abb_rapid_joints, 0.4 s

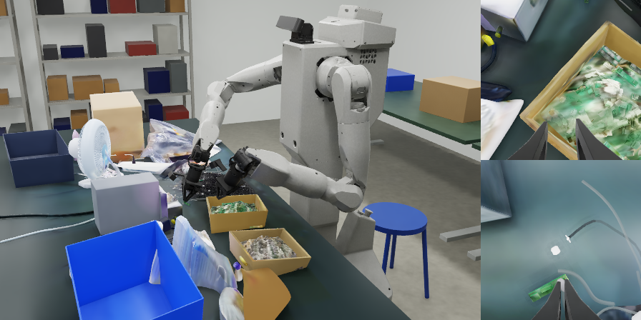R joints -60 -47 97 101 -124 -14 -59, 540 -153 26, 34 -2 -94, -7 -100 0, 3. L joints -4 7 -5 -119 -58 44 93, 464 106 140, 27 -50 -82, -87 -49 1, 24. Camera 966 1699 892, -32 -88 -34, -94 34 0
T_ROB_R: MoveAbsJ [-60.1,-46.8,96.6,100.6,-123.7,-13.6,-59.1], vmax, fine, tool0;
T_ROB_R: g_MoveTo 3.2;
T_ROB_L: MoveAbsJ [-3.8,7.3,-4.5,-118.8,-57.7,44.2,92.5], vmax, fine, tool0;
T_ROB_L: g_MoveTo 24.2;

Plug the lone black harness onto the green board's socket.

T_ROB_R: MoveAbsJ [-57.2,-46.4,94.5,99.5,-121.9,-14.0,-59.0], vmax, fine, tool0;
T_ROB_R: g_MoveTo 0.0;
T_ROB_L: g_MoveTo 25.0;
